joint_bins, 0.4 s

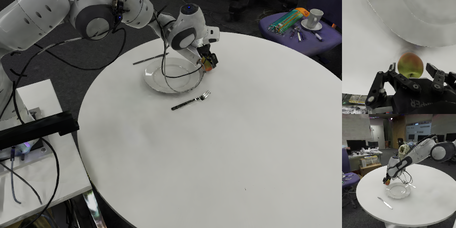R joints 1 65 5 -67 -4 156 -5, 844 72 32, 40 7 -92, -17 99 0, 87. Camera 171 -817 852, 32 60 -73, 88 -47 0

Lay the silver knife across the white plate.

128 124 128 126 129 126 127 255
